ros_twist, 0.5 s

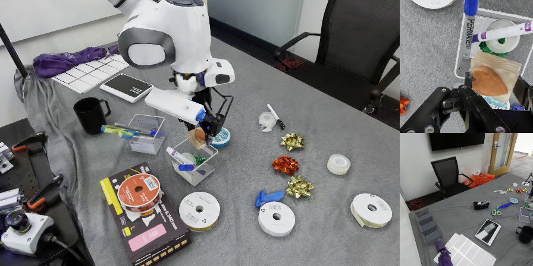R 548 -276 117, 4 -1 -100, -29 96 -2, 53. Camera 260 -722 613, 40 62 -67, 81 -58 -5

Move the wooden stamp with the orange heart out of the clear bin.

twist: {linear: {x: -0.001, y: 0.000, z: -0.001}, angular: {x: -0.01, y: 0.01, z: 0.00}}
gripper: {position: 0.013}
